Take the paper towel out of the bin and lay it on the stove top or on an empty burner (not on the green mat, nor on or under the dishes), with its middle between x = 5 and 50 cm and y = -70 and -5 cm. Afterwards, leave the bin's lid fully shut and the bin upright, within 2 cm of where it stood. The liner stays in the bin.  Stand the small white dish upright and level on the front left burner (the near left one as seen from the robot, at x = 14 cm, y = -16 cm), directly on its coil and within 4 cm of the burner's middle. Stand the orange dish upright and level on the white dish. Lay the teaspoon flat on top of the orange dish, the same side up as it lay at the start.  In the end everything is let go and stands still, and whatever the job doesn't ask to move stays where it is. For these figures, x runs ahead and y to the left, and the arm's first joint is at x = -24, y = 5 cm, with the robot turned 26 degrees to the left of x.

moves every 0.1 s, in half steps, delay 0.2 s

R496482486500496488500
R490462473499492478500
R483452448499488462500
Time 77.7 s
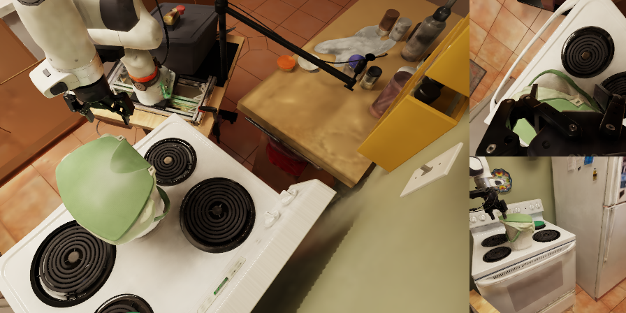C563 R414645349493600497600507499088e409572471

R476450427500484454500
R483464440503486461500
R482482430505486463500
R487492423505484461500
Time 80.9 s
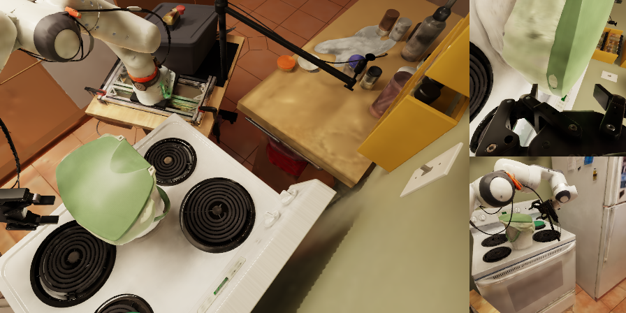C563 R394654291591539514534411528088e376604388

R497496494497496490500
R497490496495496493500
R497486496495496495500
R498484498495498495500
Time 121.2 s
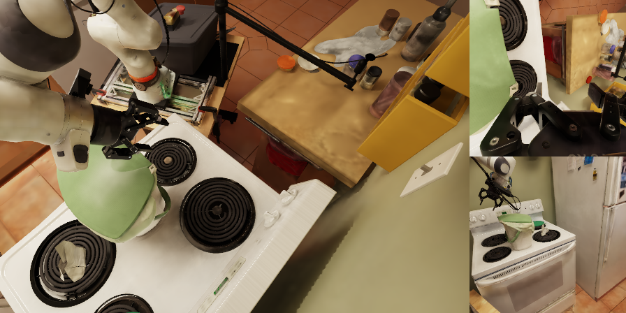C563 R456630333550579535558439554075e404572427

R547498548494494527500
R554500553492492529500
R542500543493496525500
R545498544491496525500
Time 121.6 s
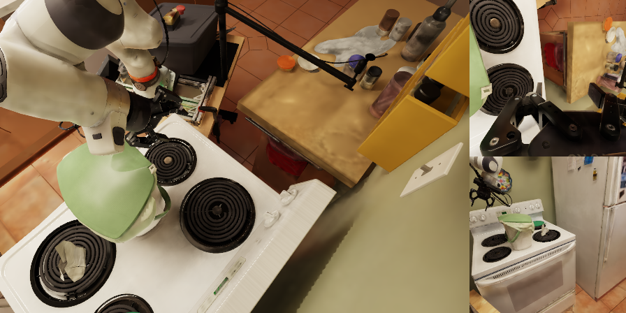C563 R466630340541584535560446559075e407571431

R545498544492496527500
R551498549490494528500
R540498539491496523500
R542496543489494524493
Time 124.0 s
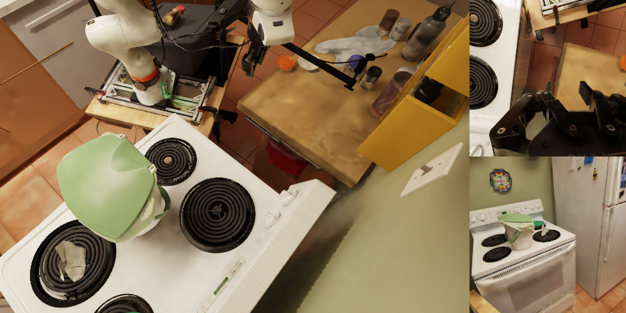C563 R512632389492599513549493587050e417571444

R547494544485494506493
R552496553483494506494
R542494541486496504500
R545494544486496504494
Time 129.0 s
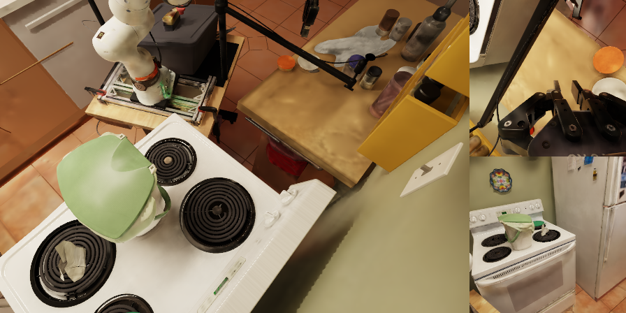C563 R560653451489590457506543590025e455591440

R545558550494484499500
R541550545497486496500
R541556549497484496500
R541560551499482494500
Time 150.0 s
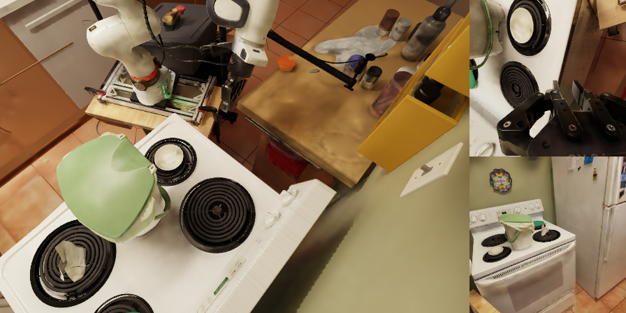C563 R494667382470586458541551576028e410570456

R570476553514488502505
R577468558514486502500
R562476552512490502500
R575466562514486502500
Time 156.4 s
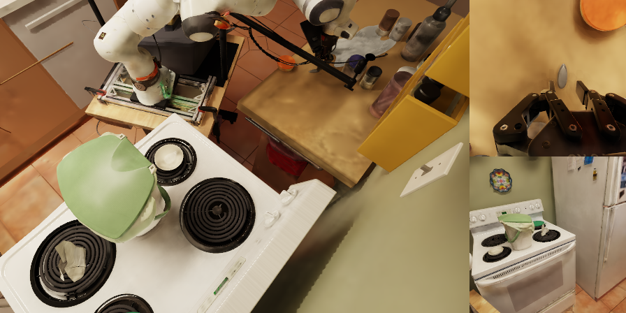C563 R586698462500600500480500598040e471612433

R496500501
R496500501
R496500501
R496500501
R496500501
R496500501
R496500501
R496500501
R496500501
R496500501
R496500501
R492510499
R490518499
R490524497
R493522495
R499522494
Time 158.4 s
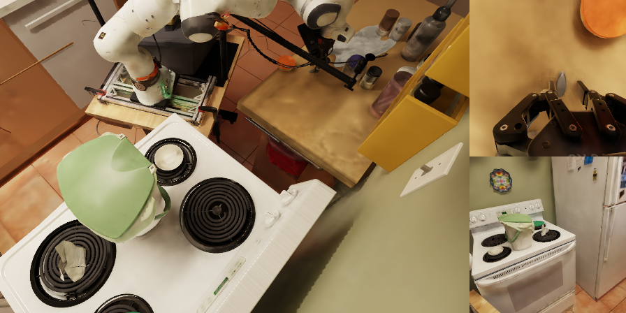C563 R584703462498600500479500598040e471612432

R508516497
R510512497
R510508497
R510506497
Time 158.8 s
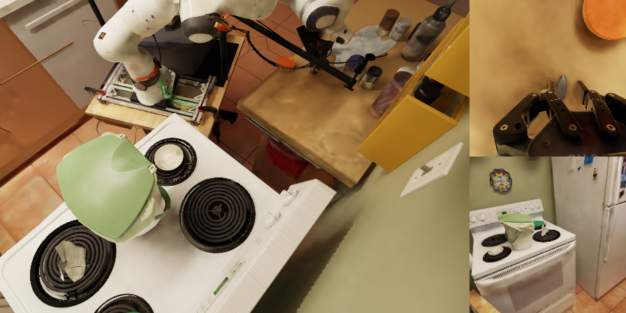C563 R583704462498600500478500598040e471612432

R510506497
R510506497
R508506497
R504506497
hold
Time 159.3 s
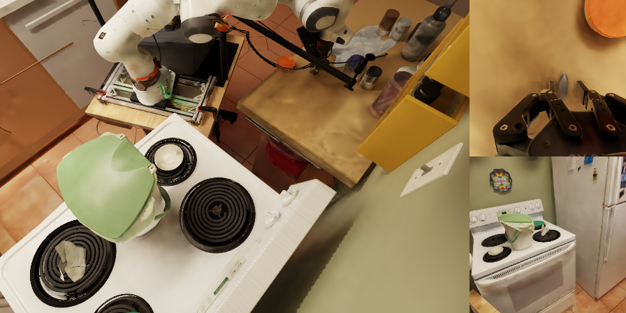C563 R584705462499600500479500598040e471612432

hold
hold
hold
R498506500
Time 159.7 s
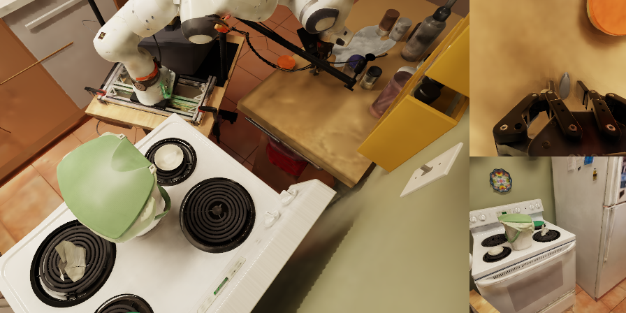C563 R585705461499600500480500598040e471613431

R498512500
R498512500
R498512500
R498512500500500500460
R498512500500500500460
R498512500500500500462
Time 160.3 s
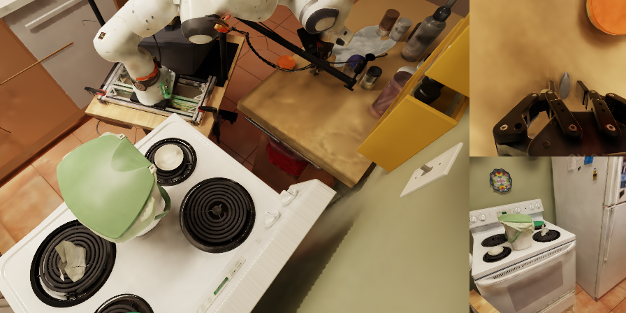C563 R585705461500600500480500598038e471613431

R496514499500500502472
R494514497500500502481
R494514497500500502483
R494514497500500502483
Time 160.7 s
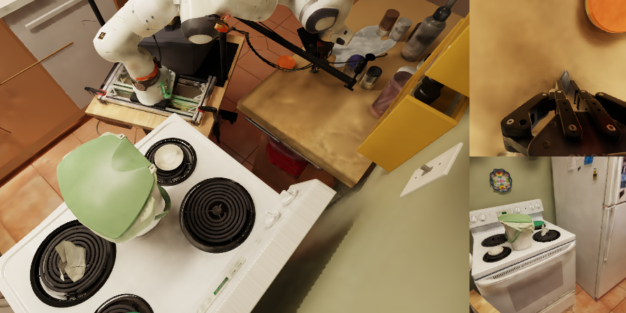C563 R585705462500600500480500598017e471612431

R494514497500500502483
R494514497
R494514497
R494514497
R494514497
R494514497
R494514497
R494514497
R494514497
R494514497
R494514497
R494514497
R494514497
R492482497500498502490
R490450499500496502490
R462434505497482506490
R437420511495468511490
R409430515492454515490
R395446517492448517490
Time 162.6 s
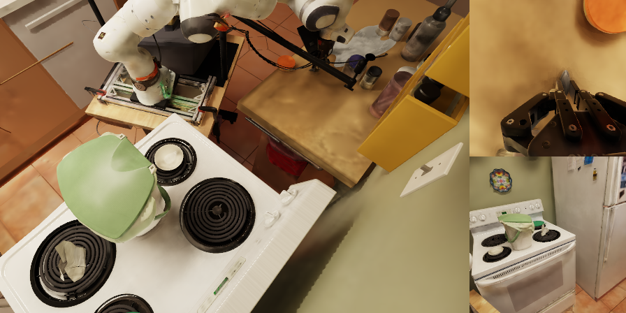C563 R584701463500600500476500597017e469610431

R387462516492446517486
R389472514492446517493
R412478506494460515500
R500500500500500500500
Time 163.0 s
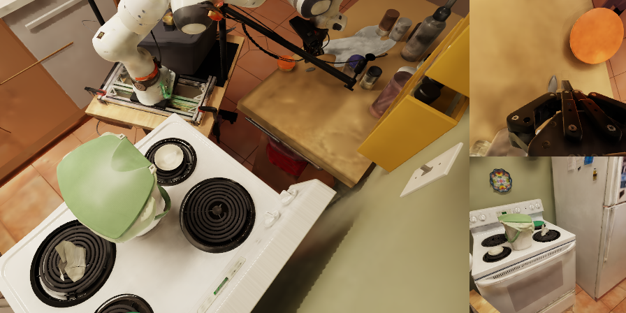C563 R572696467495600495453502588000e465604431

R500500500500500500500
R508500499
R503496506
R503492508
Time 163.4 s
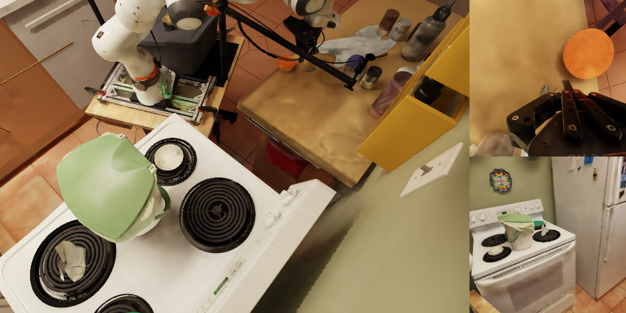C563 R569697466493600493450502587000e463601431

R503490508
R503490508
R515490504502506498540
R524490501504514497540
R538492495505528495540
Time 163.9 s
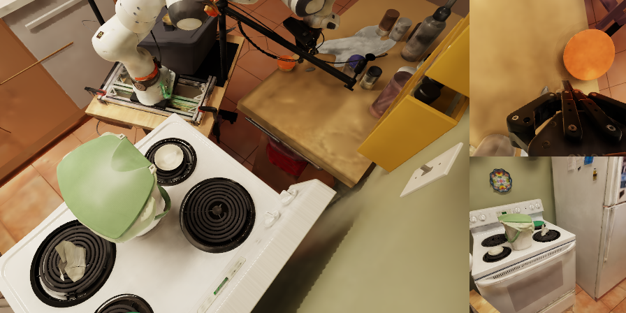C563 R569697467494600494450502587002e463601431

R548492493507536495532
R540494498508530497523
R539498503510528497514
R535500505510526497506
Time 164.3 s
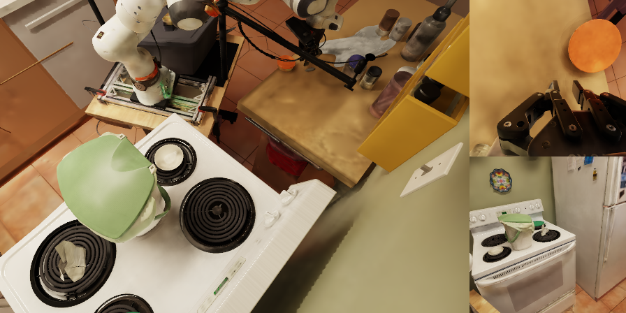C563 R573697464496600494461504592037e464602431

R535498505510526497500
R531498504508522499500
R529498506508522499500
R527498506508520499500
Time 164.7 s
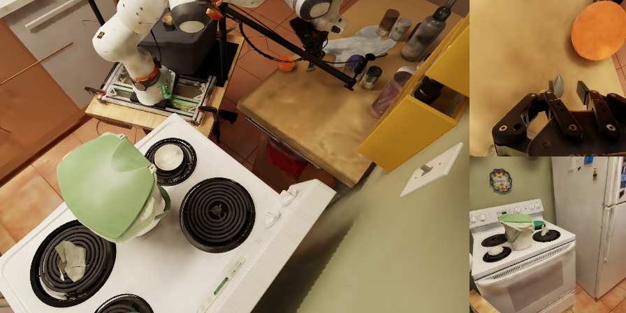C563 R577697463499600497472503596043e465604431

R527498506508520499500
R525498505508518499500
R519498507508514501500
R515498508506510501500
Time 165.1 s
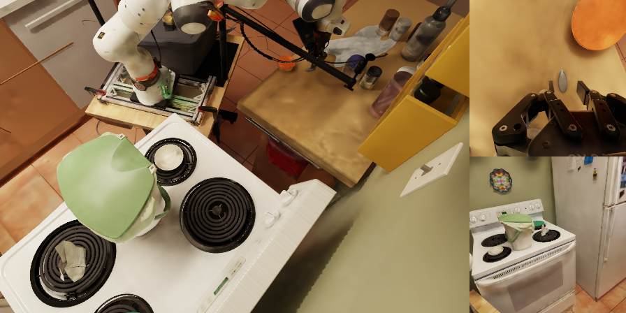C563 R580697463500600498480502598043e466605432

R511498509506506501500
R509496509504506501500
R507496509504504501500
R507496509504504501500
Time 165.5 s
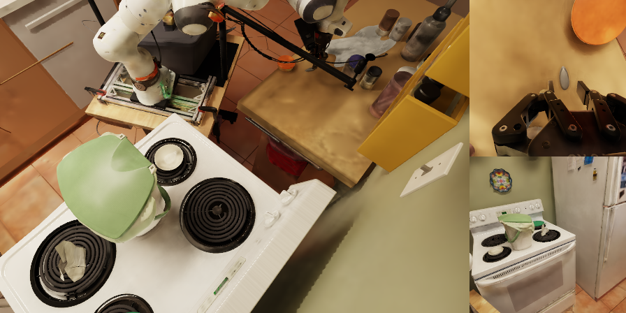C563 R581697463500600499482501598043e467606432

R505498507
hold
hold
hold
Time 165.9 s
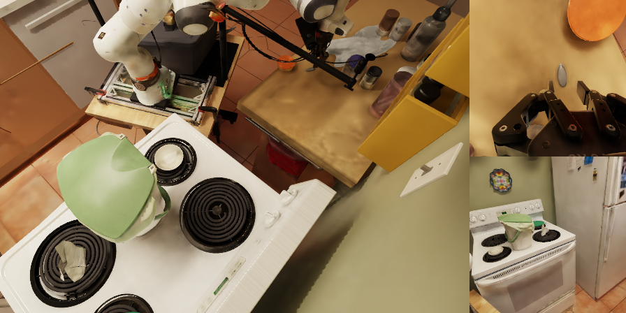C563 R582697464501600500483500599043e468606432

R496500499
R496498499
R496498499
R496498499
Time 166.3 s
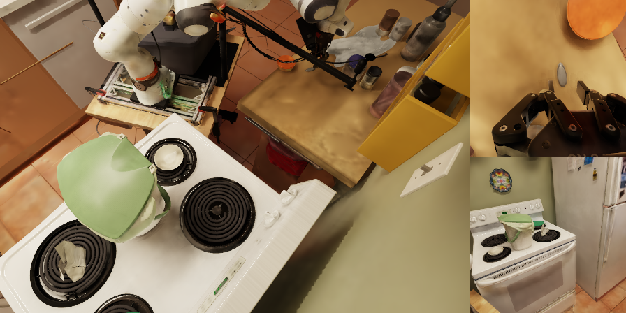C563 R582697464500600501484499599043e468607432

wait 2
R496506499500490500500
R494512499500482502500
R492522497500472502500
R490530497500466502500
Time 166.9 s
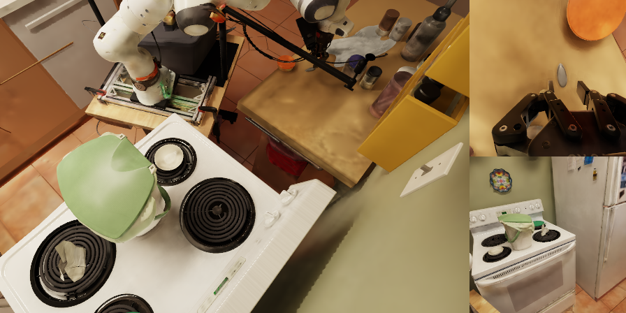C563 R582697464500600500482499598043e468607432

R492536497500472500500
R494534497500478500500
R497530494498484498500
R501528492497488496500
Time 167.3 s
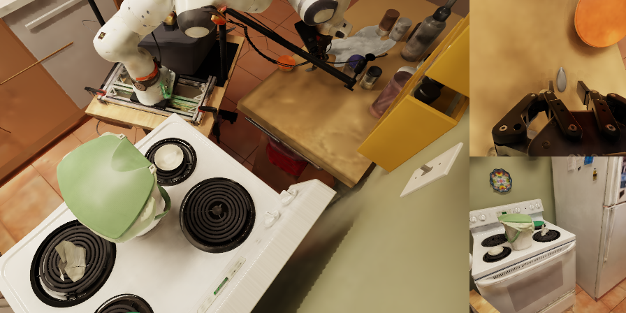C563 R581701464497600501471498596043e469608432

R503526492497488494500
R505524491497490494500
R505524491497490494500
R505520491497492492500
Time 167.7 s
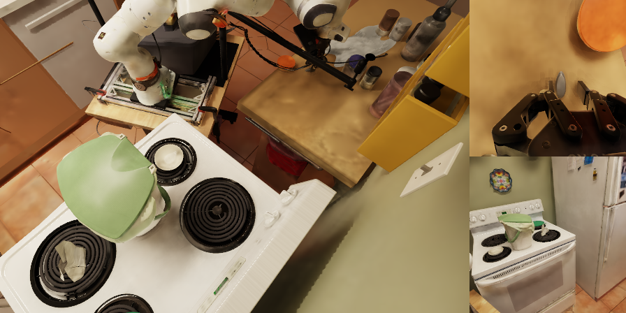C563 R580704465496600501469497595043e469610432

R507514491497492492500
R507510491497492492500
R505508489497492494500
R505508489497492494500
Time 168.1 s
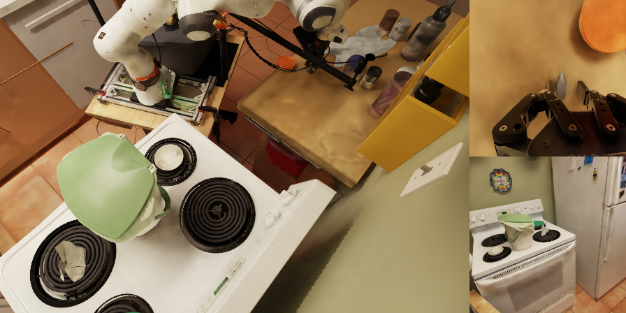C563 R580705465496600502469497595043e470610432

R505508489497492494500
R503508492497494494500
R499508494
R495508497
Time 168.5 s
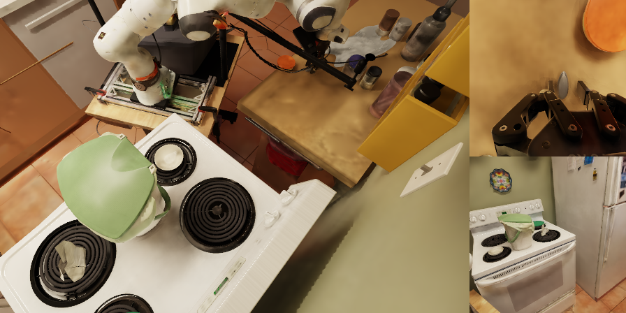C563 R581705464498600500466499594043e470610431

R494506497
R494506497
R494506497
R494506497
R494506497
R494506497
R494506497
R494506497
R494506497
R494506497
R494506497
R494506497
R494506497
R494506497
R494506497
R494506497498500498500
R494506497496500499500
R494506497
R492506497
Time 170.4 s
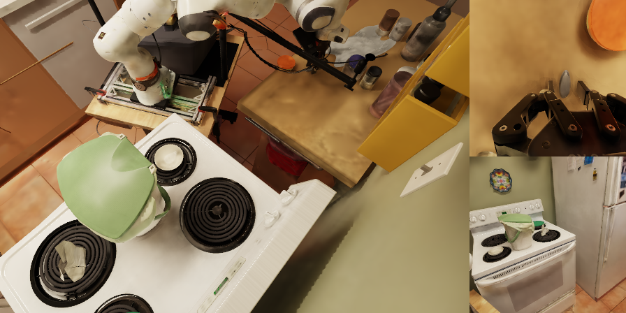C563 R582705464499600500465500594043e469610431

R492506497
R492508497
R492506497
R492506497
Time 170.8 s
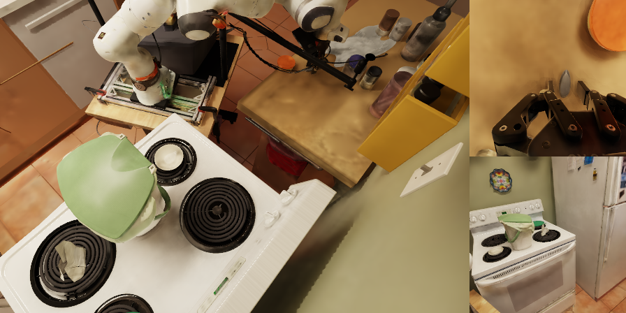C563 R582705464500600499465501594043e469609431

R492506497
R492506497
R492506497
R492508497
R492506497500502502482
R492506497500502502482
R492506497500502502485
R493508493500502502494
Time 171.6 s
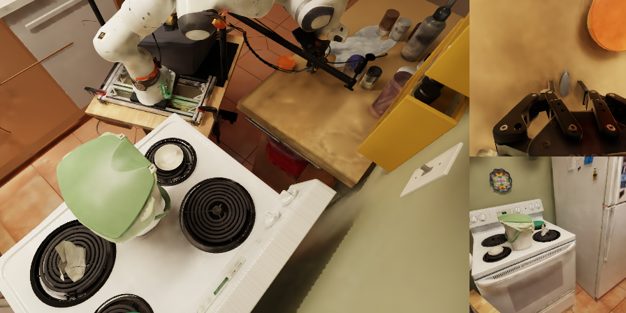C563 R581705464500600499465501593031e469609431

R493508493
R493508493
R493508495
R493508495
R493508495
R493508495
R493508495
R493508495
R493508495501502504500
R493508495501502506500
R493508495501502506475
R493508495501502506475
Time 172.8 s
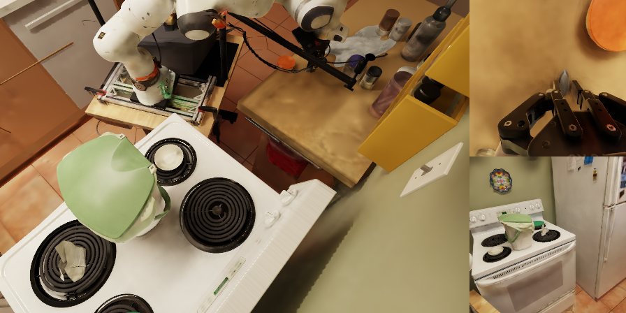C563 R581705464500600500465500594025e469609431

R493508493501502506477
R493504495501502506483
R493504495501502506483
R493504495501502506483
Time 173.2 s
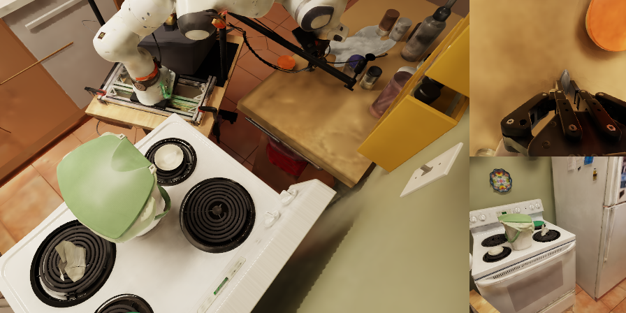C563 R581705464500600500465500593017e469609431

R493504495501502506490
R493504495501502506490
R493504495501502506490
R493504495501502506490
R493504495501502506490
R493504495501502506490
R493504495501502506490
R493504495501502506490
R493504495501502506490
R493504495501502506490
R493504495501502506490
R493504495501502506490
R495496497501502504490
R496488501500500502490
R496488501
R496490501
R496490501
R496490501
R496490501
R496490501
R496490501
R496490501
R496490501
R498490502
R501490504
R501492504
R501494504
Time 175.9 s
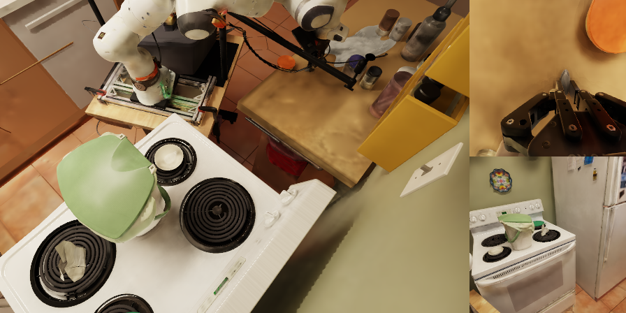C563 R581704464500600499465501594017e469609431

R503498504
hold
hold
hold
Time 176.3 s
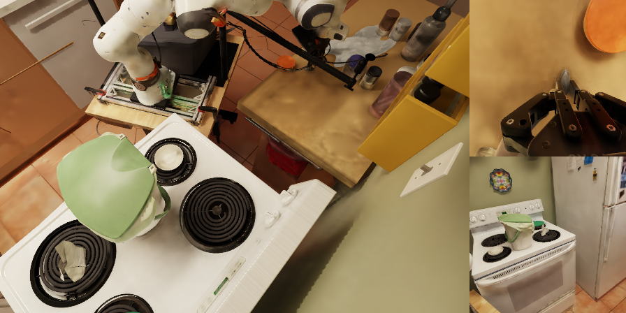C563 R581703464500600499464500593017e469608431

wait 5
R502504502
R502504502
R502504502
hold
hold
hold
hold
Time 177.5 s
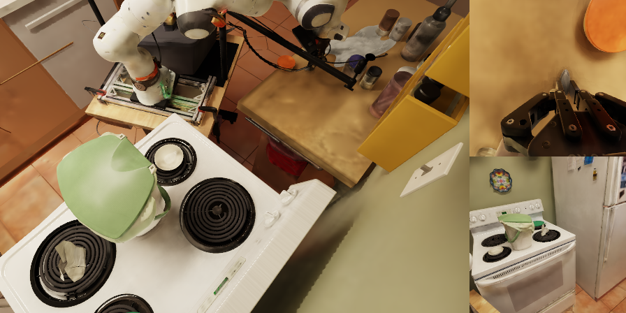C563 R581704464499600500465500594017e469609431

hold
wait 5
R496468499
R494438501500498502490
R464430505497484506490
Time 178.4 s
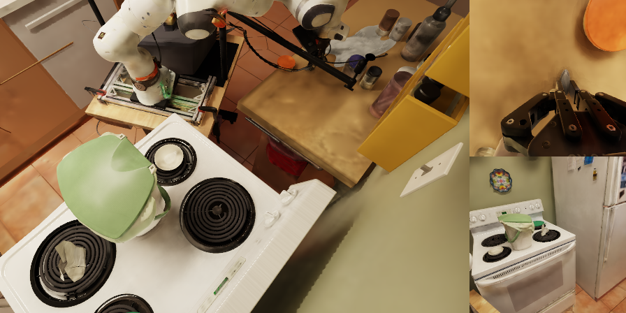C563 R581703464500600500465500593017e469608431

R437432509493472509490
R436452505493476507490
R418472503491470509490
R407488499490466512490
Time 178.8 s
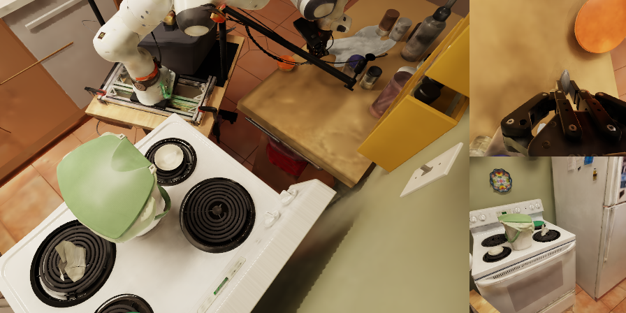C563 R578694467496600499456499590017e467606432

R415496496491472511490
R417498496491472509490
R423496495491474507490
R424494494491476507490
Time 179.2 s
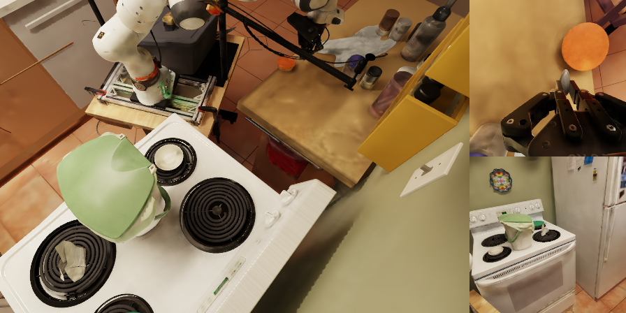C563 R569694469492600496443499582017e464601432

R430492492491478507490
R440498488491484505490
R450502487492488503490
R456506486494490501490
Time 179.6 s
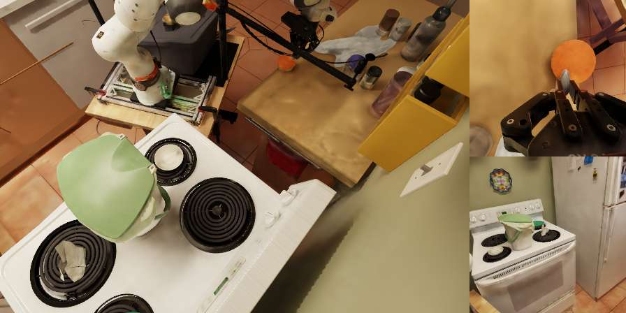C563 R562694471488599492434498575017e461598432

R460508485494490501490
R464508485494492501490
R468508486494492499490
R472504488496494499490
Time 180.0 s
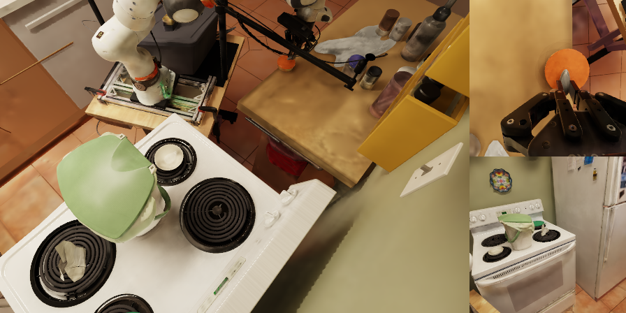C563 R558695471486599491431497572017e460597432

R478500487495496497490
R484498486495496495490
R486496486495498495490
R488496486495498495490
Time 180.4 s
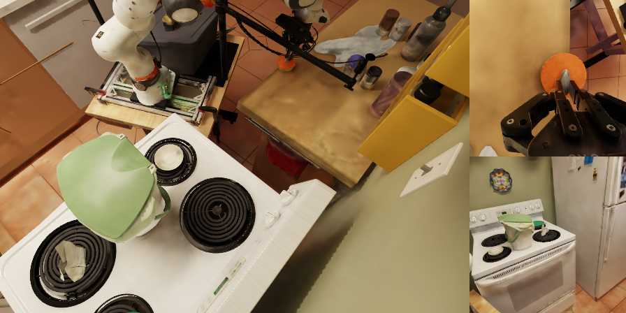C563 R556697471485598490430497571017e459596432

R488496488497498494490
R488496488497498494490
R489500491
R493502495
